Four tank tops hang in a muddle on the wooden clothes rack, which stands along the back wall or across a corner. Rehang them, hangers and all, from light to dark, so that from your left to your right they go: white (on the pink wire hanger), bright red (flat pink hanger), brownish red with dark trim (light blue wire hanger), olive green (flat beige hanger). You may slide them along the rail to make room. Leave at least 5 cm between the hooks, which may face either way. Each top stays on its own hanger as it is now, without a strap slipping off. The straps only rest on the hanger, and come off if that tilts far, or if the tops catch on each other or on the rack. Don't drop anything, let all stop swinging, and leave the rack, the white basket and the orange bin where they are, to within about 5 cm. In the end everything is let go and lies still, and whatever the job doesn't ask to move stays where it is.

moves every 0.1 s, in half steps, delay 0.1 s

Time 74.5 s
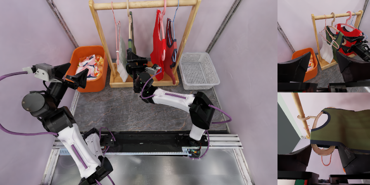C560 R484617379497479598502598521085 L430594340533476591594506467085

R505494504
hold
hold
hold
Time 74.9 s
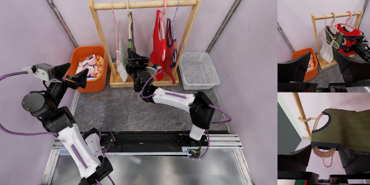C560 R485616379497479598500598521085 L430594340533476591594506467085

hold
hold
hold
hold
hold
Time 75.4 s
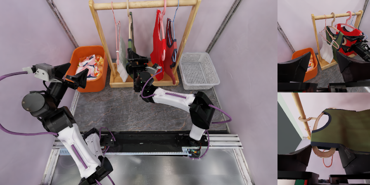C560 R485616379497479598500598521085 L430594340533476591594506467085

hold
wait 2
R500500500500500500460
R500500500500500500460
R500500500500500500460
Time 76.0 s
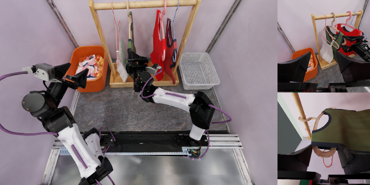C560 R485616379497479598500598521080 L430594340533476591594506467085

R500500500500500500460
R500500500500500500460
R499494498
R501488497
R500484496
